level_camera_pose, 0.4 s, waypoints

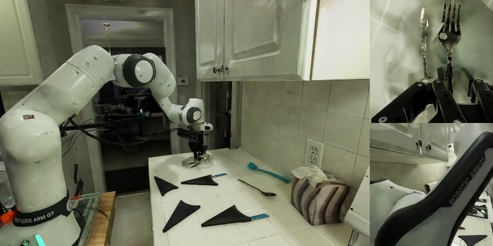R 57 440 987, 0 100 0, -65 0 76, 29. Camera 462, -1 23 97, 100 4 0
R514610497500600500435500576029

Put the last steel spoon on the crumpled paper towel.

R528604478500600500473500596035
